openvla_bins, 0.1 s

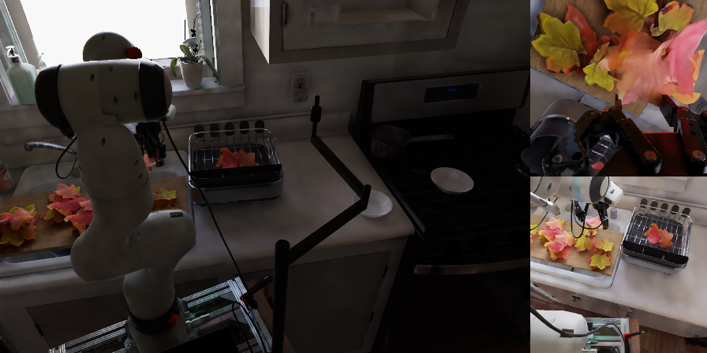R -361 -55 1307, -2 76 65, -65 -50 57, 52. Camera 936, 1 -79 -61

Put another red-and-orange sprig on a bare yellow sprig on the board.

119 140 130 129 128 132 121
